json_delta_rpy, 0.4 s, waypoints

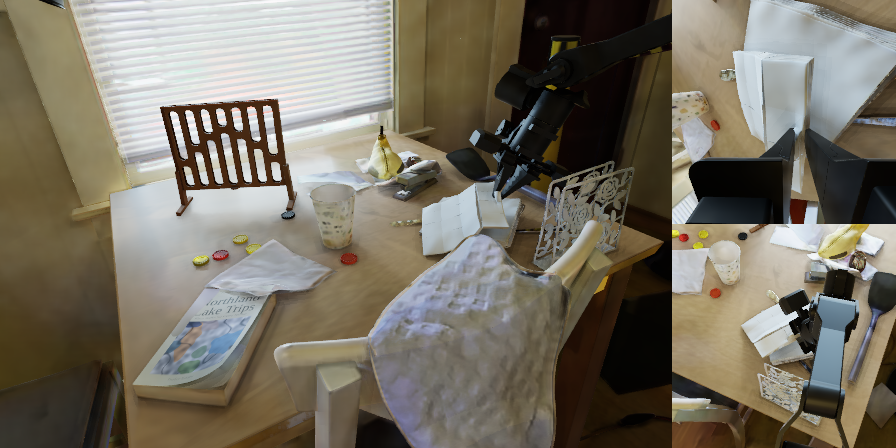R 478 -5 84, 30 35 -89, -73 -52 -45, 7. Camera 172 721 440, 63 -61 -48, -72 -69 -8

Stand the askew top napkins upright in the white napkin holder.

{"arm": {"position": {"x": 9.2, "y": 2.6, "z": 17.9}, "rotation": {"roll": 0.2, "pitch": -0.1, "yaw": -0.2}, "grip": 0.00}}
